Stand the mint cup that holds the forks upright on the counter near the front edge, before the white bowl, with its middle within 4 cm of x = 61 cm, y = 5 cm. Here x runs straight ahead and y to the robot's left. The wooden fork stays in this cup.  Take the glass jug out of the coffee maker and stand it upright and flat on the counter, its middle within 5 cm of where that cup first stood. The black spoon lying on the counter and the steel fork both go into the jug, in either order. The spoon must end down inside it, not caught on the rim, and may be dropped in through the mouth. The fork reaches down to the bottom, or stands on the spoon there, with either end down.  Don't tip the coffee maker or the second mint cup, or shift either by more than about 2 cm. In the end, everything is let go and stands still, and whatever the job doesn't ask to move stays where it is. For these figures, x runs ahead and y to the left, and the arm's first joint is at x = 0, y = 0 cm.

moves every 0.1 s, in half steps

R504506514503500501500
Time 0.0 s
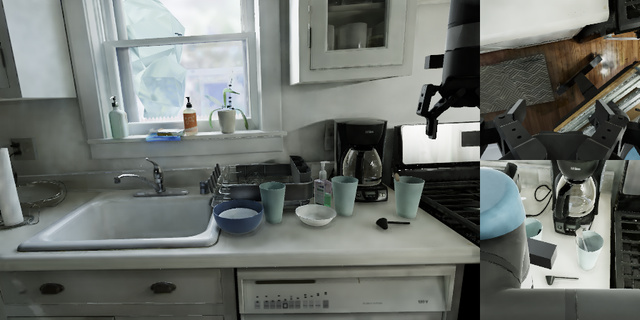C513 R604527385499600500597501477085

R506510529506498499500
R516526568515496498500
R524540603523494495500
R532556635530492495500
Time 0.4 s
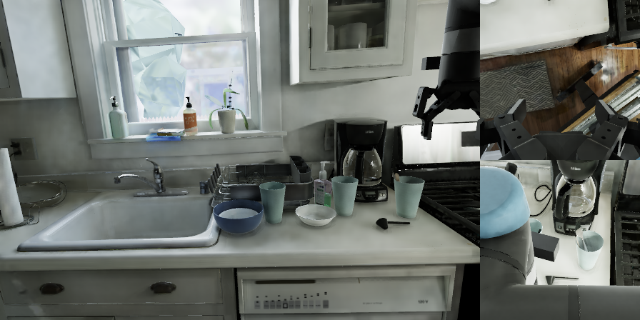C513 R606529392499600506598502478085

R539564659535490495500
R543572673539488495500
R546574681542488495500
R546576685542488495500
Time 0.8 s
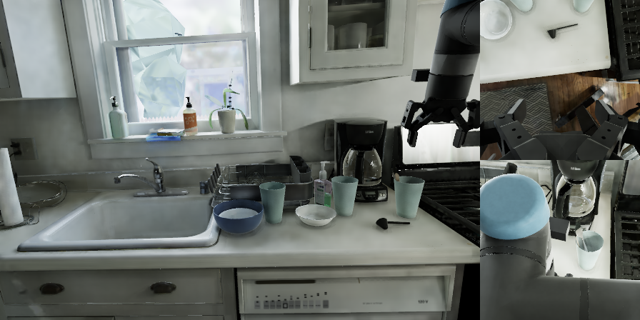C513 R610536410500598520598503482085

R547576687542488495500
R546574681540488496500
R544572675538488497500
R536562642532490499500
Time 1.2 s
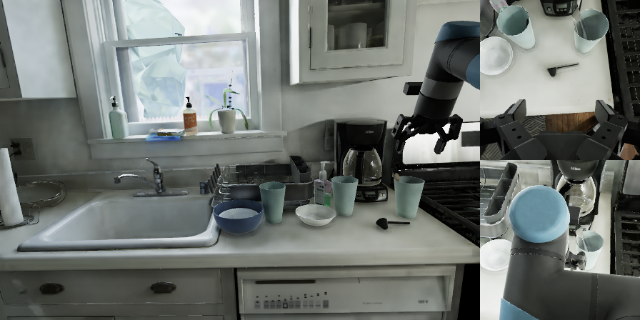C513 R615544433501593537599504488085

R529550611525490499500
R519536573516494499500
R512526542509496499500
R505518520
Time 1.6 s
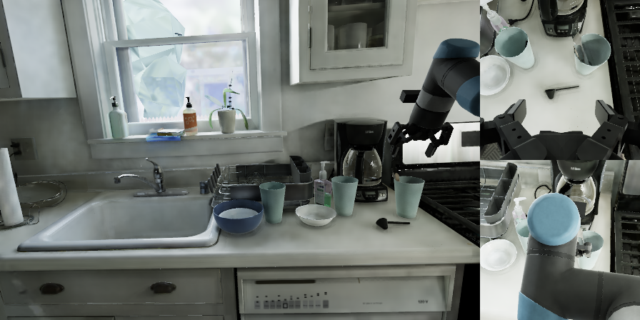C513 R618549446500588547600505492085

R503512508
R503510501
R502508499
R502508499
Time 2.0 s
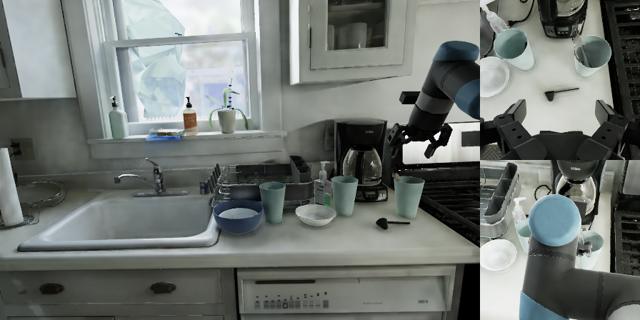C513 R618549447500588547600505492085

R501506497
R501504497
hold
hold
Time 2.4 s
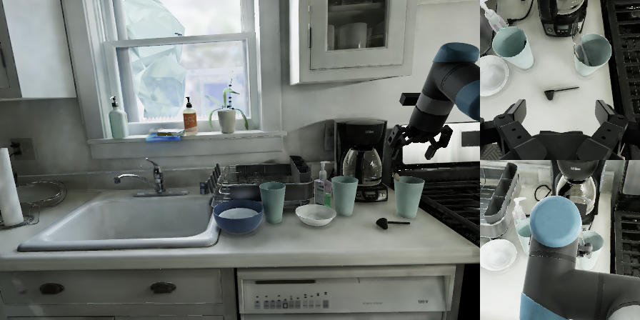C513 R618550447499588547600505492085

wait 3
R507502507
R516508514
R540520534497500502490
R560534552493498504490
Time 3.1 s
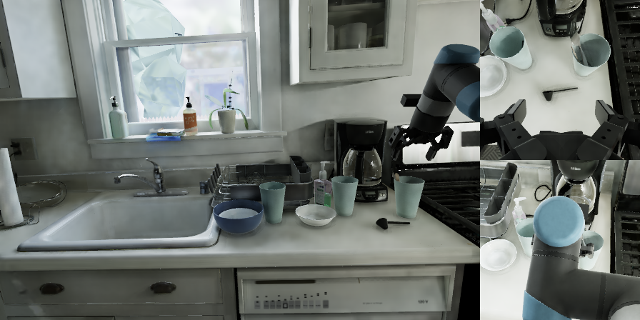C513 R620551448499588547600505492085

R578544569491498505483
R591552578489498505483
R596556584489498505482
R597558586489498505485
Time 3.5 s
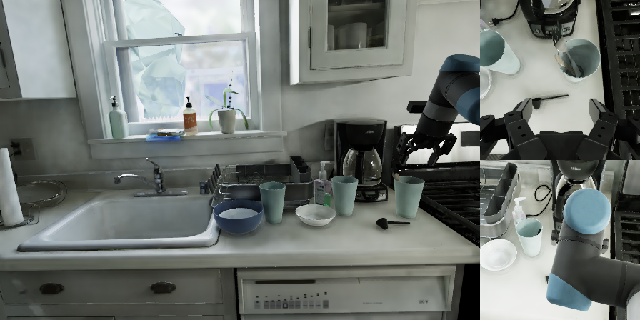C513 R629557456497590543600506493071

R596556584489498505482
R595556582490498506485
R591552578490498506483
R587550576490498506486
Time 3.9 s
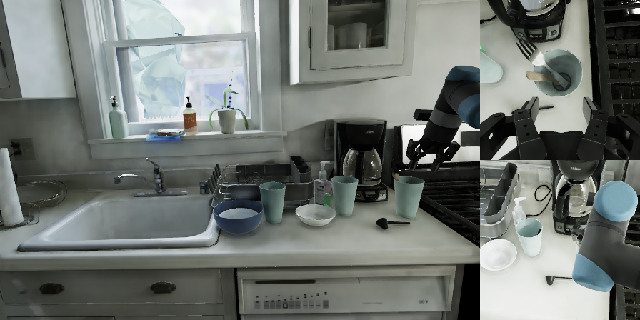C513 R641564466495592538599509493054

R571540562491498505489
R557532550493498504491
R537522533495500503495
R523512521
